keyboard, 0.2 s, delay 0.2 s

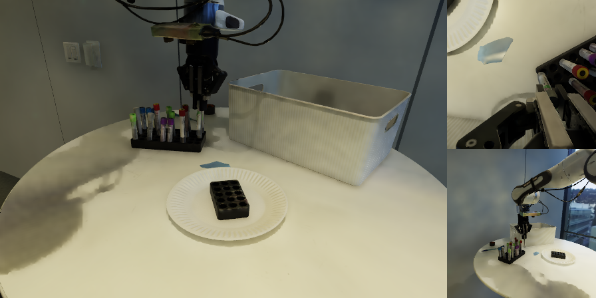R -51 223 700, -4 99 -12, -81 3 58, 17. Camera 346, 1 44 90, 100 -3 0

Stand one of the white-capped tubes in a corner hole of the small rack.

> d12 r1 s25 i1 x16
